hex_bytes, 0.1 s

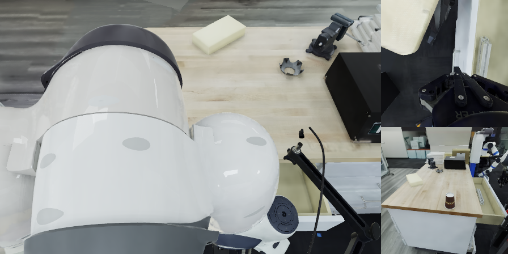R 130 819 165, -13 99 9, -1 -10 100, 0. Camera 831, 0 82 57, 100 0 0

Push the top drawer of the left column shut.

79B8388AD77E8287DFFF1
